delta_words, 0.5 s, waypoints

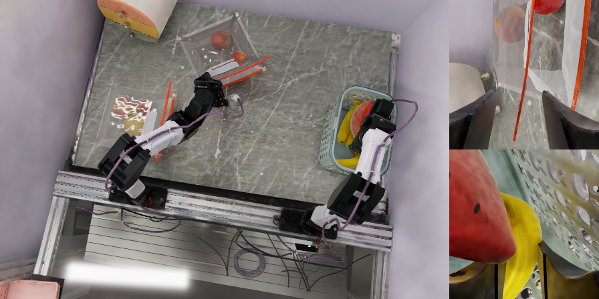R 470 1278 235, 28 96 -6, 79 -26 -55, 33. L -45 1245 490, 40 41 82, 27 80 -53, 50. Camera 1371, 0 98 20, 100 0 0

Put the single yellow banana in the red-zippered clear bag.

R right 7 up 104 away 17 tipaway 10 cw 3 tipright 4 close 12 L left 1 down 3 tipleft 1 close 30
